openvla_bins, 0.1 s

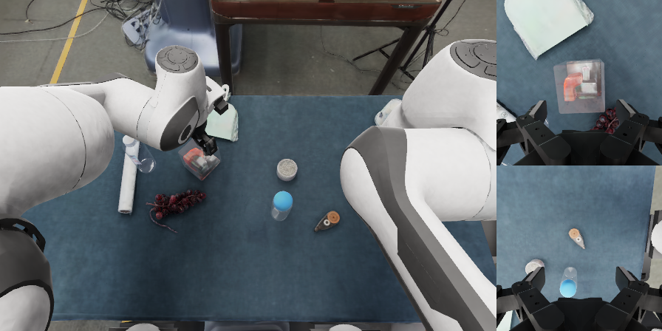R 231 38 579, 1 43 90, 0 90 -43, 85. L -142 -65 809, -7 35 93, 72 66 -19, 85. Camera 865, -1 -41 -91

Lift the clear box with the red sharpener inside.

128 128 128 128 128 128 255 129 128 131 129 126 127 255
